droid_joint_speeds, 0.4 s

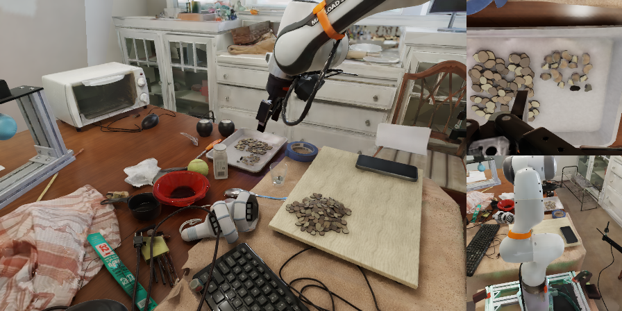R joints -5 30 -11 -100 11 144 -21, 701 -176 150, 23 -3 -97, 3 100 -2, 89. Camera 382 535 501, 46 -73 -51, -85 -53 0

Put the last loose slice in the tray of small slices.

[-0.01, -0.39, -0.06, -0.36, -0.06, -0.07, -0.07, 0.00]
